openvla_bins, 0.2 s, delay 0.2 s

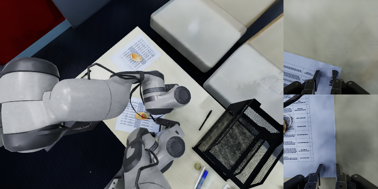R 102 241 807, -3 17 98, 97 23 -1, 28. L 124 72 838, -6 19 98, 100 -5 7, 28. Camera 852, 0 -19 -98

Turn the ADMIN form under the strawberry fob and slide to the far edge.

120 125 129 128 130 139 81 128 128 128 128 128 128 82
